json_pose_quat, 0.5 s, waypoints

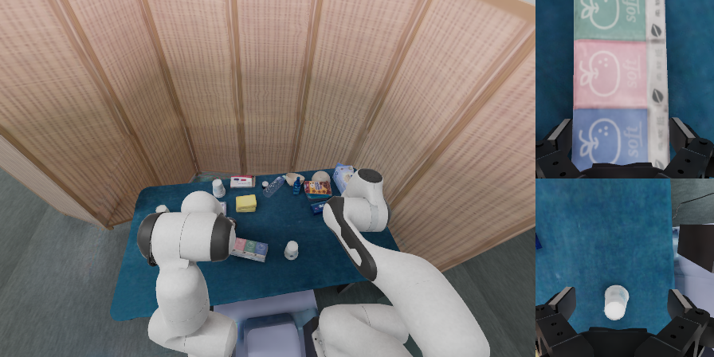R 332 -255 321, -1 2 -100, -100 2 1, 85. L 391 203 27, -7 -30 -95, -97 24 0, 85. Camera -81 59 1148, 63 -4 -78, -3 -100 3
{"right": {"position": [0.332, -0.255, 0.321], "rotation": [0.005, -0.702, 0.713, 0.009], "gripper": 0.085}, "left": {"position": [0.391, 0.203, 0.027], "rotation": [0.122, 0.608, -0.779, 0.096], "gripper": 0.085}}

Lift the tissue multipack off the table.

{"left": {"position": [0.392, 0.204, 0.023], "rotation": [0.123, 0.608, -0.779, 0.097], "gripper": 0.081}}
